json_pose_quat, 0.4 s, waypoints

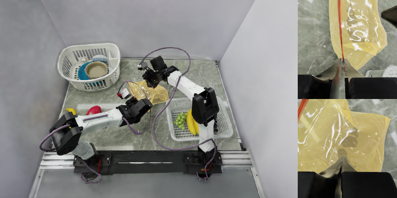R 416 -3 142, 35 55 -76, 85 -52 1, 0. L 277 46 136, 82 2 -58, 39 -76 52, 8. Camera -174 12 962, 51 -2 -86, -1 -100 1
{"right": {"position": [0.416, -0.003, 0.142], "rotation": [0.165, -0.818, -0.460, -0.303], "gripper": 0.000}, "left": {"position": [0.277, 0.046, 0.136], "rotation": [0.152, 0.832, 0.311, 0.435], "gripper": 0.008}}

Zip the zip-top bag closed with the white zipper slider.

{"right": {"position": [0.412, -0.002, 0.137], "rotation": [0.170, -0.818, -0.463, -0.295]}, "left": {"position": [0.280, 0.044, 0.138], "rotation": [0.154, 0.831, 0.312, 0.434], "gripper": 0.000}}
